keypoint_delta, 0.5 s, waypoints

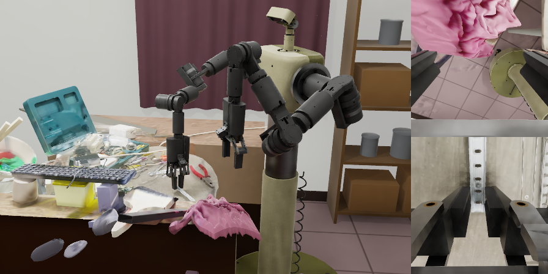R -115 824 1685, -2 99 -12, -86 -8 -50, 15. L 83 564 1311, -2 100 0, -35 -1 94, 78. Camera 857, 0 34 94, 100 0 0

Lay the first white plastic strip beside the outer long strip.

R447499513484501495497498494 L500500500500500500500500500
